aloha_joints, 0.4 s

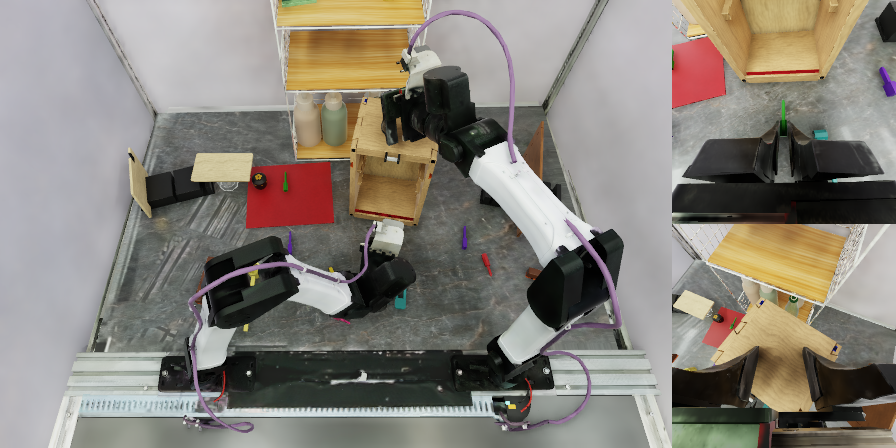R joints 25 94 91 -25 3 0, 436 -99 289, 82 36 -45, 40 -92 0, 70. L joints -70 115 55 21 -54 -29, 267 -63 36, 92 -16 -36, -19 -98 -5, 10. Camera -189 12 955, 50 2 -87, 0 -100 -3
[-1.230, 2.003, 0.959, 0.371, -0.950, -0.502, 0.12, 0.429, 1.638, 1.594, -0.443, 0.046, 0.000, 0.83]

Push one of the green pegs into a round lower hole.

[-1.268, 2.170, 1.227, 0.306, -0.988, -0.539, 0.00, 0.429, 1.650, 1.596, -0.480, 0.038, -0.004, 0.84]
